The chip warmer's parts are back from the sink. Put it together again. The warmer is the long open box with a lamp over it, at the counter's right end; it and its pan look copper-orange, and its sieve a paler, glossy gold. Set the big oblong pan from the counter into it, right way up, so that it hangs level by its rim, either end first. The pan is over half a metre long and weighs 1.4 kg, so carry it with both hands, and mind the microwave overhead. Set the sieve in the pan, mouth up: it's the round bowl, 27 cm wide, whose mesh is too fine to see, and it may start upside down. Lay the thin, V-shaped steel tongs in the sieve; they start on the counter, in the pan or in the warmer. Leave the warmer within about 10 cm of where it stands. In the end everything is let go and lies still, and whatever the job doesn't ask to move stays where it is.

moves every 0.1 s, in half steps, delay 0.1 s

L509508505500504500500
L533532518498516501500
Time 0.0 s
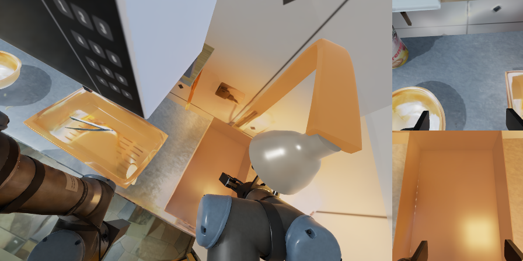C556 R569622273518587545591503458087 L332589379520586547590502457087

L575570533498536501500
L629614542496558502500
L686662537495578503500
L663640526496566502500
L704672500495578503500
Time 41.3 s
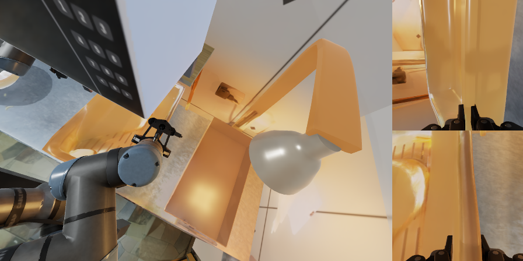C556 R493639310502584554594517470033 L439632380591539490462592513010

R522482481498512496490 L550496498499512498490
R524482480498512496490 L550496498499512498490
R523484482498510496490 L547496497499510498490
R523484482499510498490 L547496497499510498490
R524486482499510498490 L549496496499510498490
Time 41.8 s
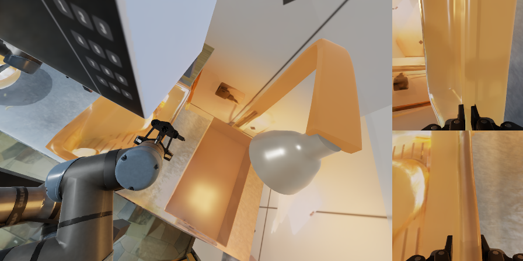C556 R496637307506585553592516464033 L447631380591539484463592514010

R524486482499510498490 L549496496499510498490
R526486481501510497490 L551496495499510498490
R525488483501508497490 L547496495499510498490
R525488483501508497490 L548496495501510497490
R525488483501508497490 L548496495501508497490
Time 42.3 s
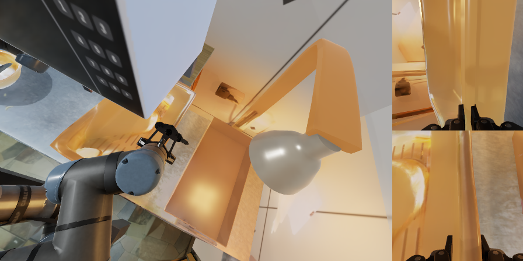C556 R500636304509585552590515459033 L453631380590538479465592516010

R527490483502508495490 L550496494501508497490
R527490483502508495490 L550496494503508496490
R526490485502506495490 L548496493503508496490
R528492484503506496490 L548496493503508496490
R528494484503506496490 L548496493503508496490
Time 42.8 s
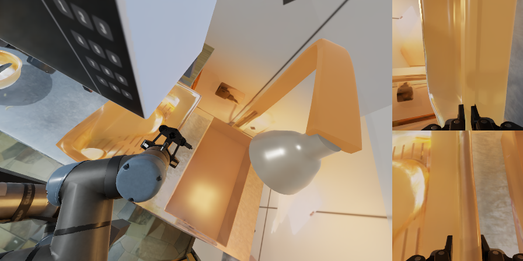C556 R503635302513584552589514456033 L460630379590537476467593517010

R530494484503506496490 L549494492503508496490
R530494484503506496490 L549494492504508498490
R528496484503506496490 L547494491504506498490
R530496484503506496490 L547496491504506498490
R532496484503506496490 L548496490504506498490
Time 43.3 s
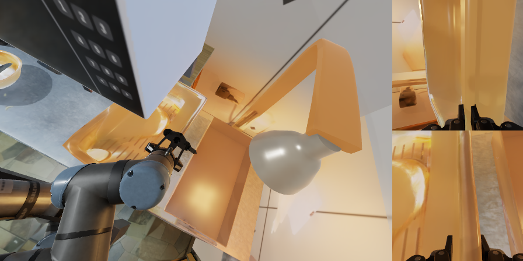C556 R508635299516584553587513453033 L467629378589536473469593520010

R532496484503506496490 L548496490503506496490
R534496484503506496490 L549496487503506496490
R532496484503504496490 L546496489503506496490
R534496484 L545496487503504496490
R534496484504504498490 L547496486
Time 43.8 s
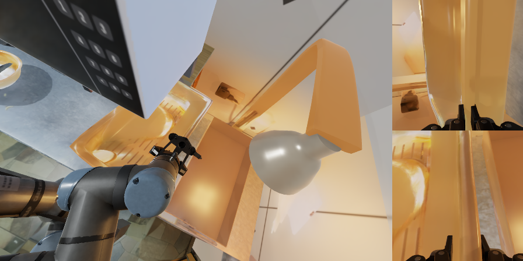C556 R512635297518583553586513451033 L473629376589535471470593521010

R536496483 L549496486504504498490
R538494482503504496490 L549496486
R537494485 L546496485
R539494484 L546496485504504498490
R541492483 L545496483
